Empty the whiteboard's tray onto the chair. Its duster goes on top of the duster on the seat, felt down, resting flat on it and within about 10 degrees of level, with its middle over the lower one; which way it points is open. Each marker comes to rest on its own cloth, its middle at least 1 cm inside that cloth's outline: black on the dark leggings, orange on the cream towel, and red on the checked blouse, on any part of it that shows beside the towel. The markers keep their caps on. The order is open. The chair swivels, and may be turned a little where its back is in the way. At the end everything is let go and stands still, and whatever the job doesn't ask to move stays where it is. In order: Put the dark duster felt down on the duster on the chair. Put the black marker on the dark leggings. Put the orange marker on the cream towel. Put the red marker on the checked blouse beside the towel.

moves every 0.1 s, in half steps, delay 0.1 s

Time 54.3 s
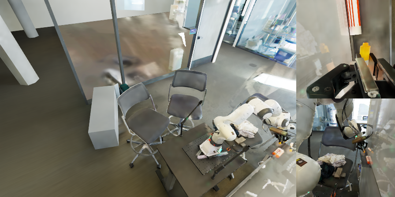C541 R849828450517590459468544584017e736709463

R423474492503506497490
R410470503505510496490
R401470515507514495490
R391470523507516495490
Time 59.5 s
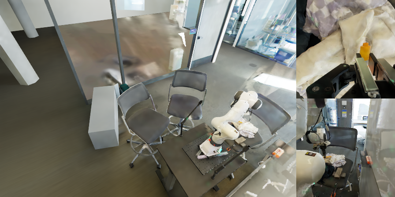C541 R789856551501600500560500580017e728712489

R505522507
R504516505
R504510505
R503506503
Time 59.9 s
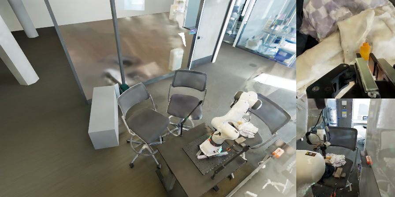C541 R790858552501600500560500580017e729714490

R503506503
R503506503
R501506504
R501504502
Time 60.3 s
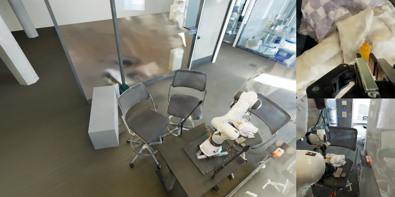C541 R790859552501600499561500579017e729714491

hold
hold
hold
hold
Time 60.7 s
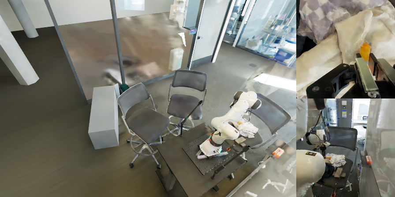C541 R790859552502600499561500579017e729714492

hold
R501500497500500500514
R501498497500500500507
R501454497500500500507
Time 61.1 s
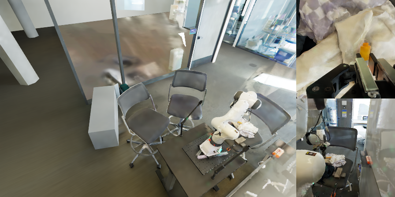C541 R790859552502600499561500579021e729714491

R501408496
R505384460494488502500
R508370423489478504500
R507390397487472505500
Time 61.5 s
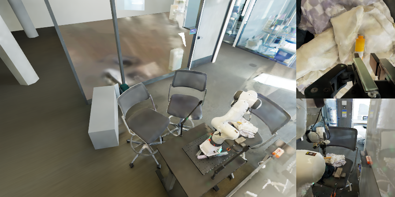C541 R792853552503600498561499579024e728712490

R505418381485468506500
R500444379485468506500
R490466410489474504500
R490470414489474504500
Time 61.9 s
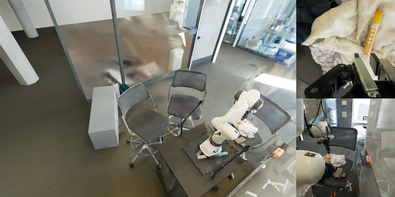C541 R797840538503600491549506587024e722704482

R491466412489472506500
R494460402488470507500
R493462417491476505500
R494460415489474504500
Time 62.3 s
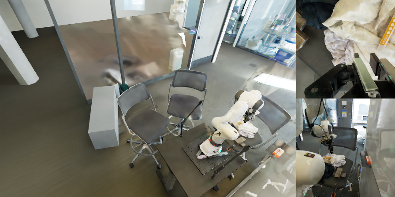C541 R799837527504599486539511591024e720702478

R493460411489472504500
R496458401487468505500
R492464420491476505500
R493462417489476506500
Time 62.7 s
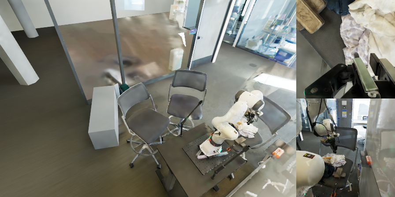C541 R801833516505598481528517595024e718699475

R494462413489472506500
R497458403487470505500
R492464420491476505500
R493464417489476506500
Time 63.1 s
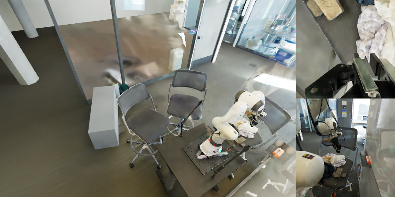C541 R804829505507597476517522596024e716697471

R494464415489472506500
R497462405487468505500
R493468422491476505500
R494470419491476505500
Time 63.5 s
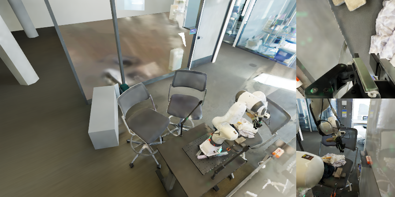C541 R806826493509596472506528596024e713696468

R499470415489474506500
R504470405487470505500
R500476423491476505500
R504480424491476505500
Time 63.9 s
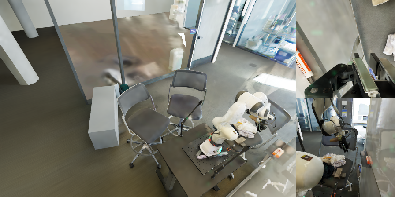C541 R809823484511594468496532595024e712695465

R508484423491474505500
R517486413491470503500
R511490432494476502500
R515494431495476504500
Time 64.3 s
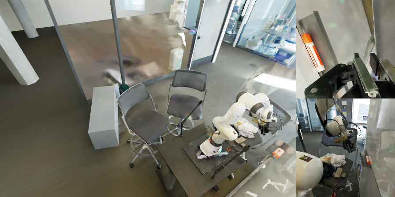C541 R813822470514592463485538591024e711694463

R519498429495476504500
R526502420492472503500
R520504437494478502500
R525512435495478504500
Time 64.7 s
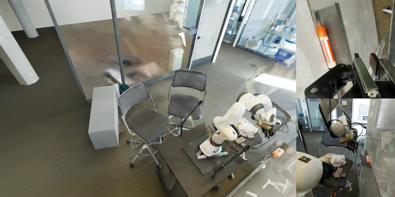C541 R817821460517591461476542587024e712694461

R529516434493476505500
R538518424491474505500
R533516439493480505500
R539520439495480504500
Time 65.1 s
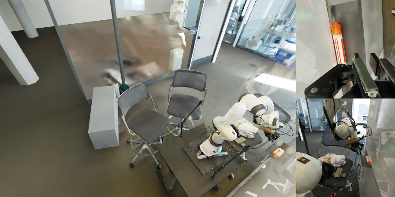C541 R820823451520589460468545584024e714695460

R541522444494482502500
R541522444494482502500
R536520448494484502500
R530524461497486503500
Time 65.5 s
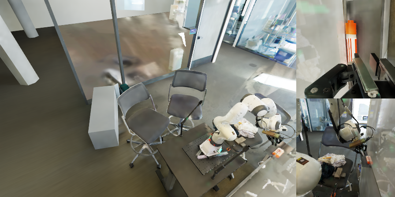C541 R826826441522588458462548579024e719697459

R524526472499490503500
R520526480499492503500
R515522484501494502500
R514520486501494502500
